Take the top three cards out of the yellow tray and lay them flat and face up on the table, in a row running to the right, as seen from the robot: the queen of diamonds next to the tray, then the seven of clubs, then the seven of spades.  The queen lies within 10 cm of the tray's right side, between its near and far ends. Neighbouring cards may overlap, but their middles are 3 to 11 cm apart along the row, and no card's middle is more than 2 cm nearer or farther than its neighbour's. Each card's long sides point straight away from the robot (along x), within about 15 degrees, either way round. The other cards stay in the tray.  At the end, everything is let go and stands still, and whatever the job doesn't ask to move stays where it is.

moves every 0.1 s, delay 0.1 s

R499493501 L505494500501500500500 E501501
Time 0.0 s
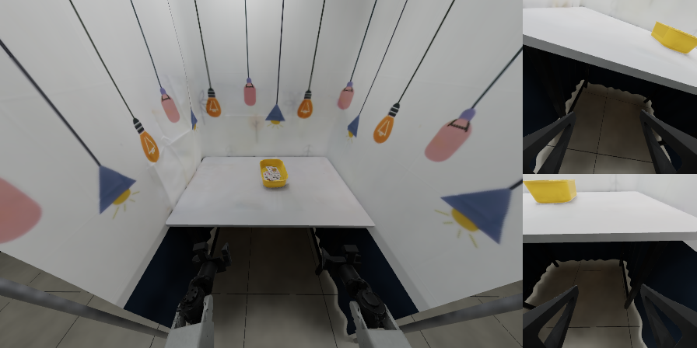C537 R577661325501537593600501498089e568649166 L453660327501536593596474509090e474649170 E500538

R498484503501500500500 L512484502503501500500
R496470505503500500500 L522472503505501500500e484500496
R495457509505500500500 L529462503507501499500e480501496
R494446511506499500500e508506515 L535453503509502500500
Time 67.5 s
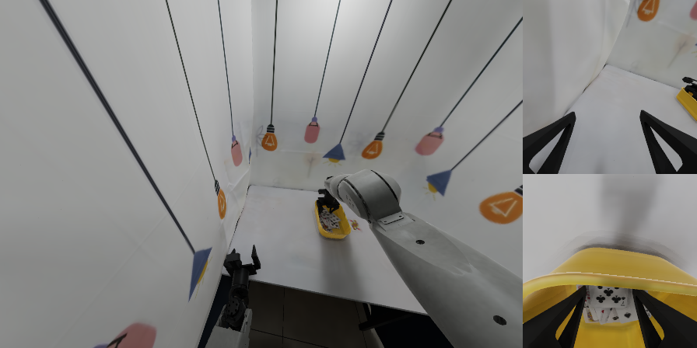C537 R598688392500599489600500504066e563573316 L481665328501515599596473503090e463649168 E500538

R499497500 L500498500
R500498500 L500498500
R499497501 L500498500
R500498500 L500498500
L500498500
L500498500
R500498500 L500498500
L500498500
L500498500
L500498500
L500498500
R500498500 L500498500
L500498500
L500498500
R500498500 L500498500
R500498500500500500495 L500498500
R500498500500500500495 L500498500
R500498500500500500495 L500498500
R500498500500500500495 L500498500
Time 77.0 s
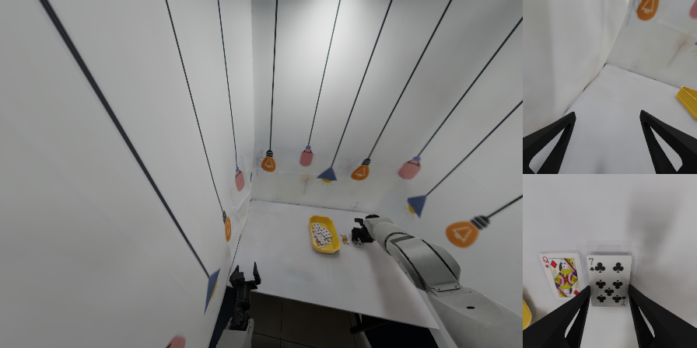C537 R652730369499600507599502484053e604614291 L482707328501515599596473503090e464653177 E500538

R503508497
R501504503 L500502501
R500503504 L500505499
R500501503 L500504499
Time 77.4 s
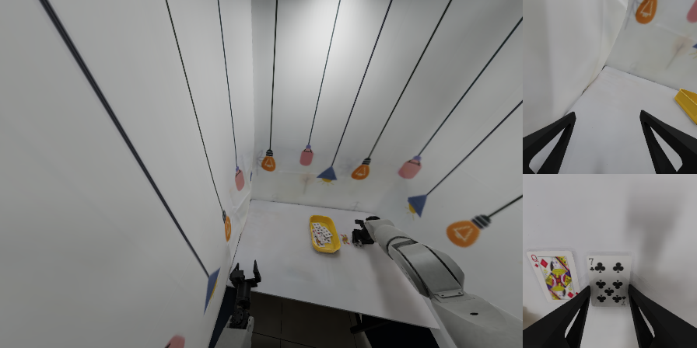C537 R653731367499600506599502483053e605616288 L482704329501514599596473503090e464653176 E500538

R500501502 L499502499
R501502500
R501503499
R501503499
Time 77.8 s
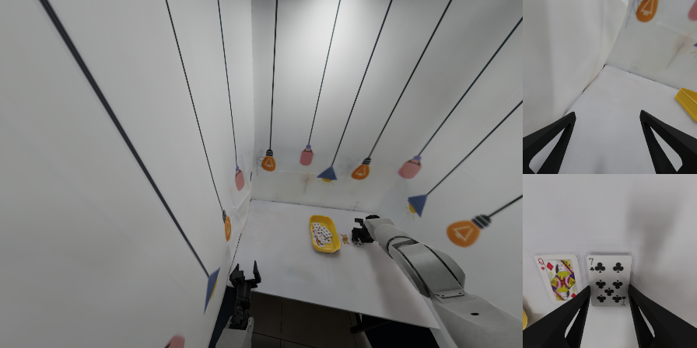C537 R653730369499600507599502484053e605616288 L482705328501515599596473503090e464653176 E500538

R501503499
R500503499
R500502500
R500502500
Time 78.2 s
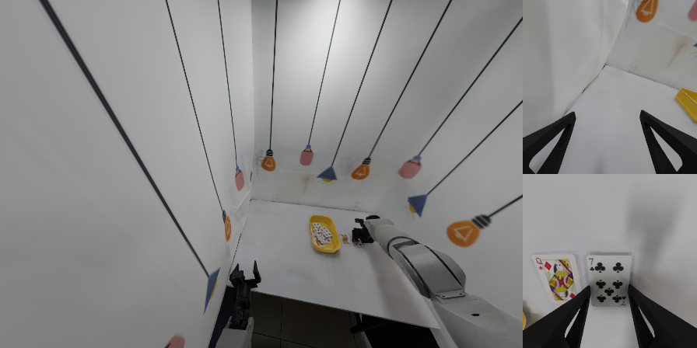C537 R653730369499600507599502483053e606616288 L482704328501515599596473503090e464653176 E500538

R500502501 L500502500
R500502500
R500502500
R500502500 L500502500
R500502500500500500520 L500502500
R499503500500500500520 L500502500
R500502500500500500513 L500502500
R500502500 L500502500
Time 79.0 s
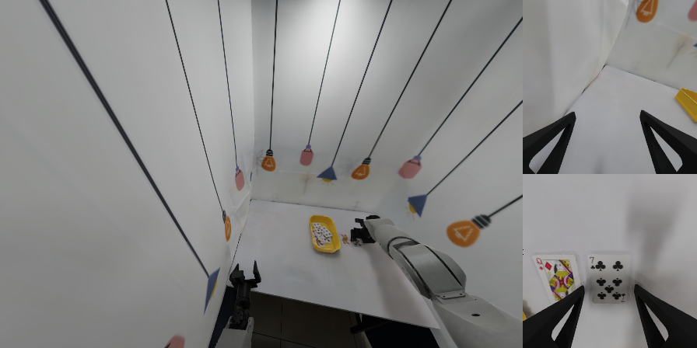C537 R653730369499600507599502483072e606616288 L482704328501515599596473503090e464653176 E500538

R500502500 L500502500
R500502500 L500502500
R500502500 L500502500
R500494500 L500502500
R500486500 L500502500
R501471502500499501500
R500468502499500499500e532506460 L500497501
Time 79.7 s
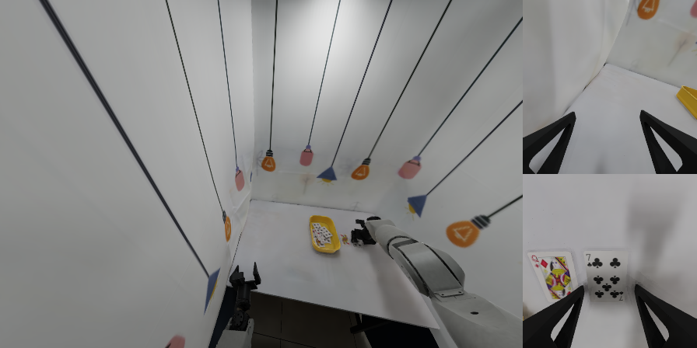C537 R655731366499600506598502482072e604614289 L482707327501516599596473503090e464652177 E500538

R502453507502501499500e592496428 L500498501e502485508
R494461509502500500500e597504424 L500498501e502487506
R498451504e634488415 L500495501
R497440505e661474410 L501495501e501501498
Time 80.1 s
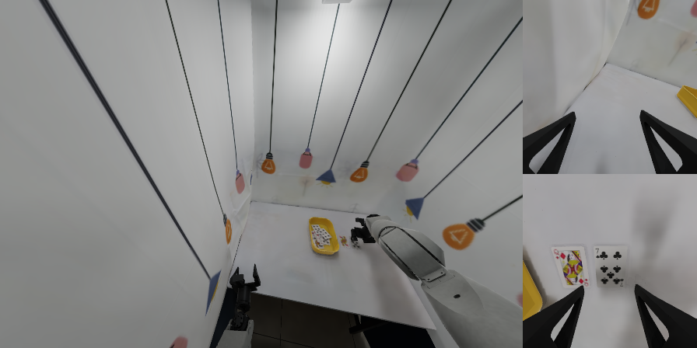C537 R652727368498600506598502483072e598610296 L481713327501515599596473503090e464654179 E500538

R488444508501498498500e672472413 Le501510495
R471446519502497500500e679480410 Le500519490
R462458521502495501500e680500403 Le500527485
R446475521501493502500e673523400 Le500536480
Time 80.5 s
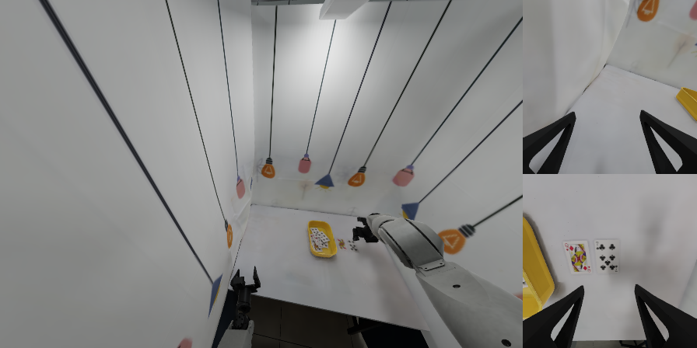C537 R654724367501600505598500481072e597603300 L481722328501515599596473503090e464655183 E500538

R435487522501492501500e666544399 Le500545475
R428497524501491501500e658562401 Le501553470
R434501524502492501500e654573401 L497504499e502560466
R427500528502491501500e646581404 L499507498e502562465
